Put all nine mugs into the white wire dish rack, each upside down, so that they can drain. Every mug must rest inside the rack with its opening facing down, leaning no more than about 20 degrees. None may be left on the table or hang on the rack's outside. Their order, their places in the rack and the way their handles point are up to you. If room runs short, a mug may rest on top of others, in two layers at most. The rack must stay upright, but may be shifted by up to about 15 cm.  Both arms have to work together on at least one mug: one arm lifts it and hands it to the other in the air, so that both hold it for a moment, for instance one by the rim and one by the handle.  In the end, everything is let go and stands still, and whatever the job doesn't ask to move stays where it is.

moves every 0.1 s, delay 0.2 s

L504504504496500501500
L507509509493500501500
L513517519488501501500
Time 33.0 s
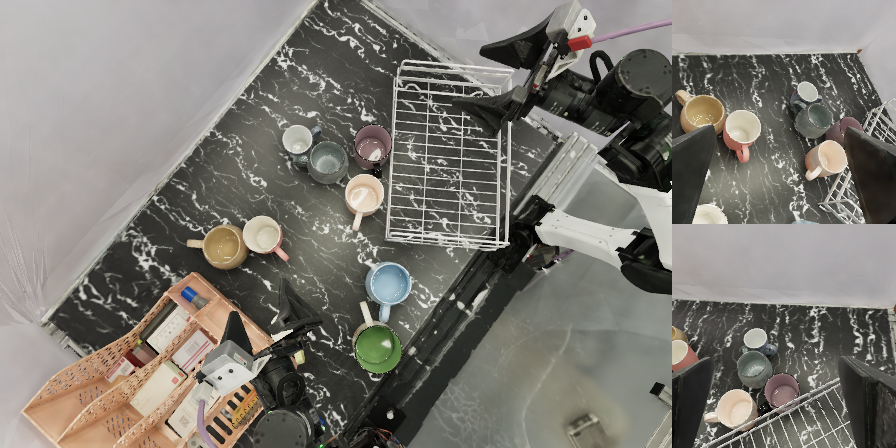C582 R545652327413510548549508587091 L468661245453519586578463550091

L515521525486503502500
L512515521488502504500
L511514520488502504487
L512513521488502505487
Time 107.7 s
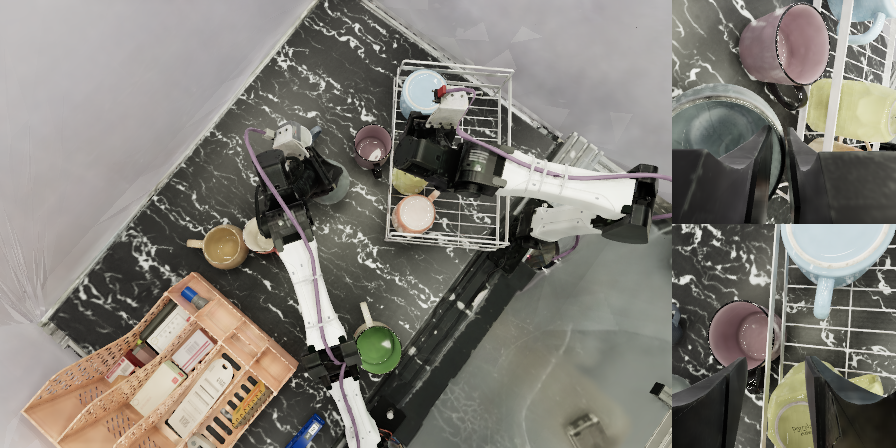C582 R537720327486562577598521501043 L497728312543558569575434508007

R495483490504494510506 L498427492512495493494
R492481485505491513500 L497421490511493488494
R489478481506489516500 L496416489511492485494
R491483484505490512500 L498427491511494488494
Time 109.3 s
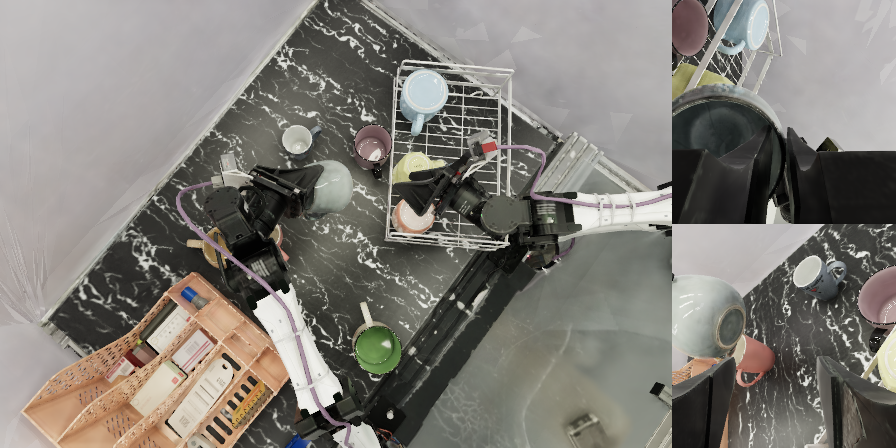C582 R529701299424517562556566550060 L488690301541536584508407536007

R495460465507484528500 L500440474505494475494
R496461465507485528500 L502442474504495476494
R497463464507485528500 L502445475504495477494
R499463465507485527500 L503448478505497481494
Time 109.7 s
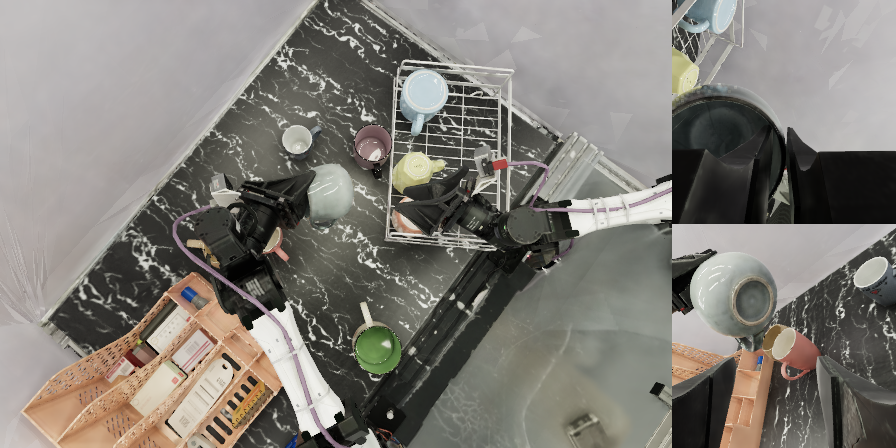C582 R527695289414496551532573561060 L486683297540530587481410540007

R500466467507486526500 L504453480505498485494
R502470476505489521500 L505459484506499491494
R498472480504492517500 L506464486507500495494
R495474484504493514500 L506468488507501498494
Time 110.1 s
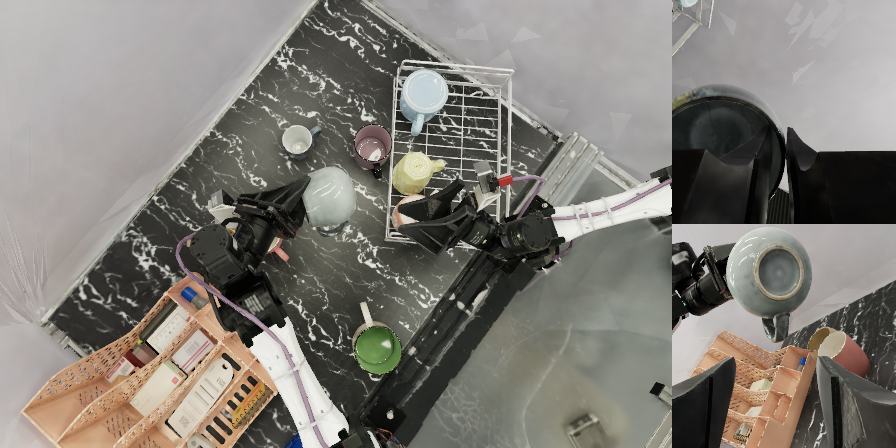C582 R526690280411476538509573568060 L485677293540525588461417541007

R492479484504494511500 L506469489507501500494
R493482486503495509500 L506469489508501501494
R495482490502496508500 L506469489508501502494
R494483493502497507500 L506471489508501502494
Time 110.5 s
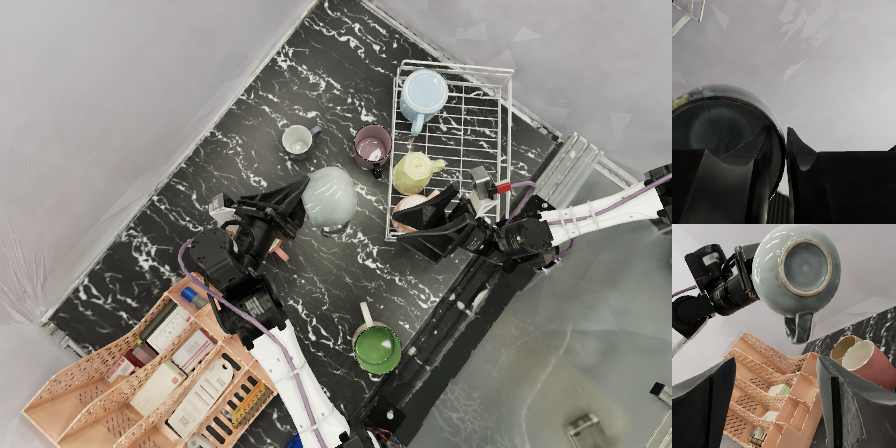C582 R523687276412467533499572570060 L485676293540524589457419541007

R493485495501497505500 L504478491506501502494
R491487496501498504500 L502489496503501501494
R491487496501498504500 L499502501
R493488497501498504500 L496510505
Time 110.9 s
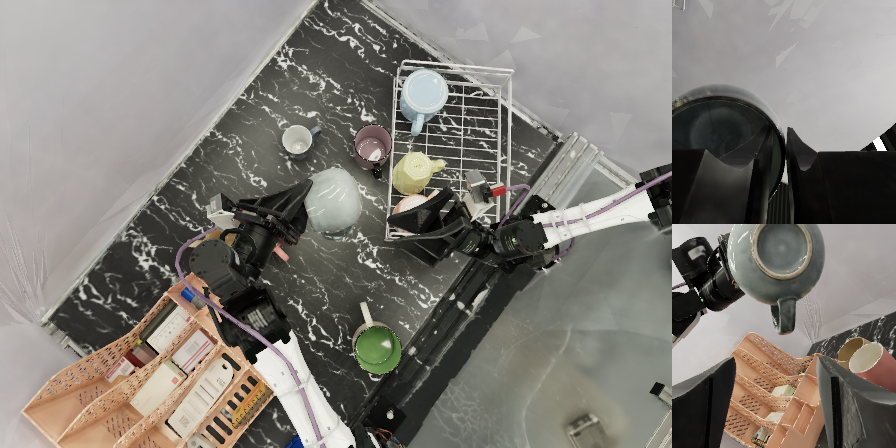C582 R521687274412465531497571570060 L487667289540517590460415535007

R496488498501498504500 L495510506497499499494
R498486499501498504500 L496510506497499499494
R499485499500499504500 L496510505497499499494
R499486499500499504500 L496510505
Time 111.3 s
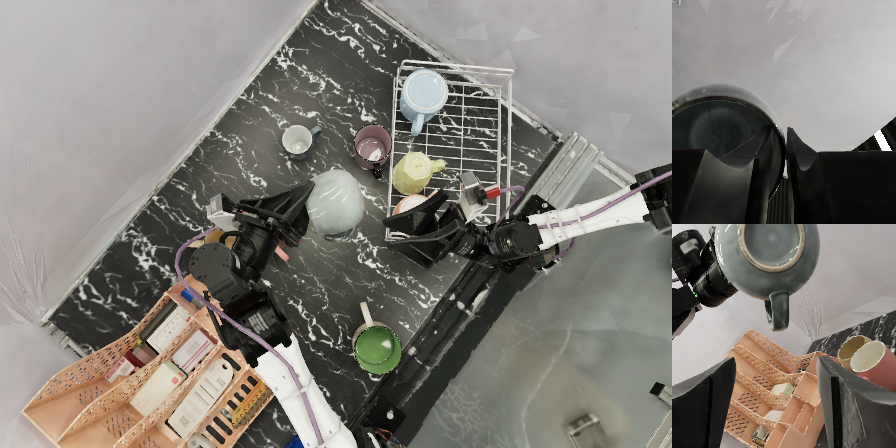C582 R520687274411465530496571571060 L487666288541516590460415534007

R499486500500499504500 L496509505
R499490499500499503500 L497506504
R499494500 L498502502
R500497499 L499497500
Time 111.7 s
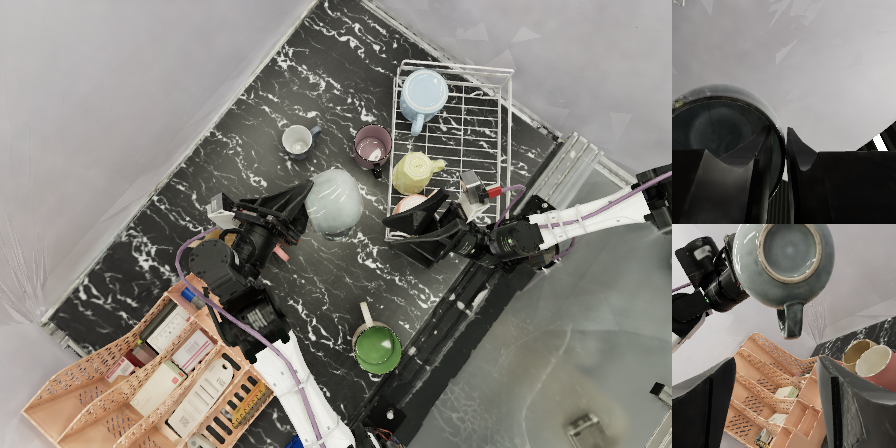C582 R519685273412463530495571570060 L486669290541518589459416536007

L500494499
L500494499
L501494499
L501495499
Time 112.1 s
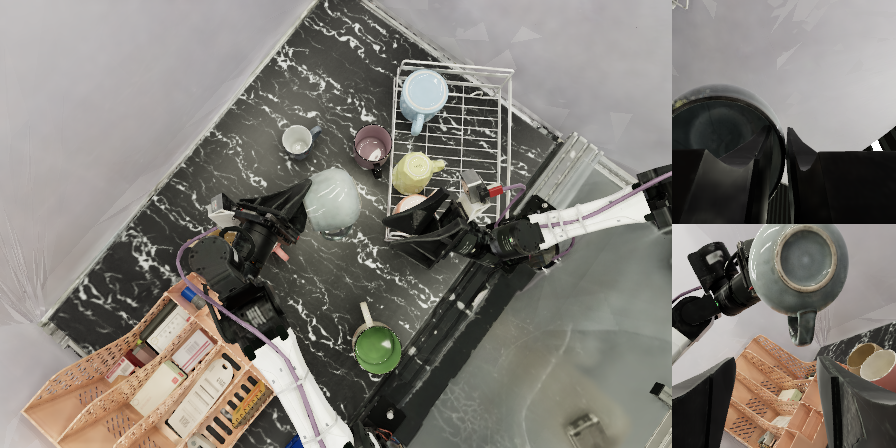C582 R519683273412462529493571571060 L486670290541519589458417537007

L501497499
L501497499
L501498499
L501498499
L501498499
L501498499
L501498499
L501498499
L501498499
L501498499
L501498499
L501498499
L501498499
R498497500501496505500 L501498499
R496493500502492509500
R485493503503490512500 L501498499
